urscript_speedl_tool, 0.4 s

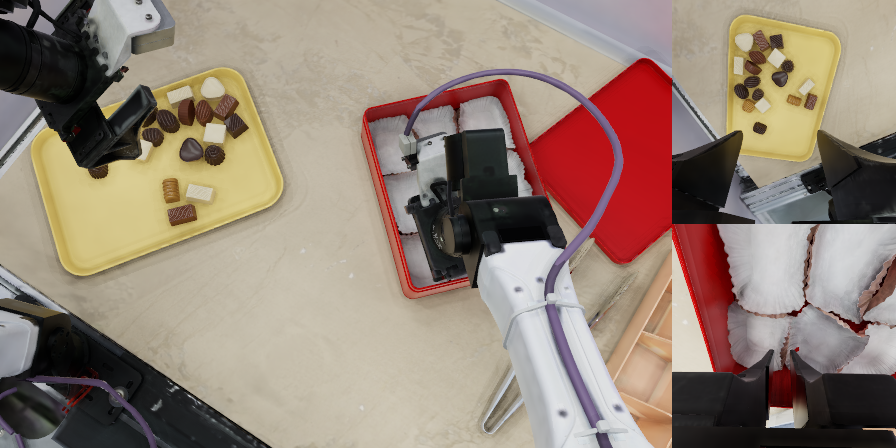R 132 720 154, -10 96 25, 94 1 33, 16. L -238 572 280, 42 88 24, 52 -1 -85, 87. Camera 751, 0 96 27, 100 0 0

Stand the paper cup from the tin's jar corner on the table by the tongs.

speedl(in_tool([0.001, 0.000, 0.000, 0.00, 0.00, 0.00]), a=5) # right
rq_move(208) # right
speedl(in_tool([0.000, 0.000, 0.000, 0.00, 0.00, 0.00]), a=5) # left
rq_move(0) # left
